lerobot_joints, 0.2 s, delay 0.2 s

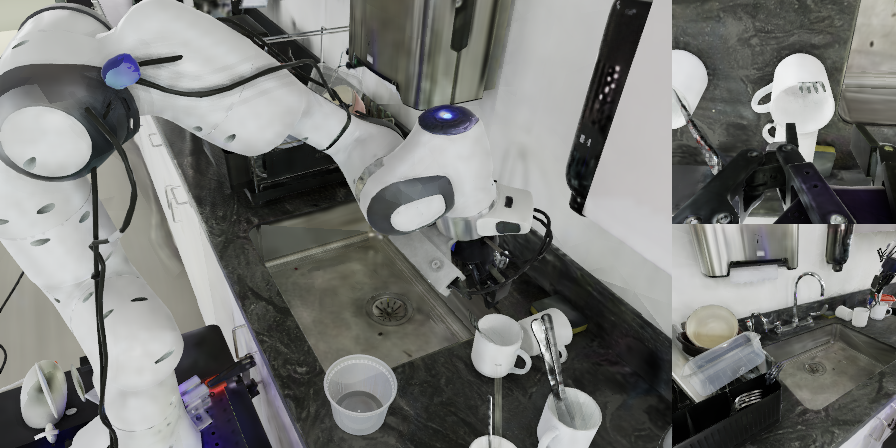R joints 15 -11 -28 -139 -4 148 -12, 533 -119 194, 32 -2 -95, 1 100 -2, 41. Camera 34 -601 809, 36 72 -59, 90 -44 1
{"j1.pos": 14.6, "j2.pos": -10.9, "j3.pos": -28.0, "j4.pos": -139.0, "j5.pos": -3.5, "j6.pos": 148.2, "j7.pos": -12.1, "grip.pos": 49}

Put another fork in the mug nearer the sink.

{"j1.pos": 13.0, "j2.pos": -19.8, "j3.pos": -23.9, "j4.pos": -140.8, "j5.pos": -8.1, "j6.pos": 140.8, "j7.pos": -5.8, "grip.pos": 50}
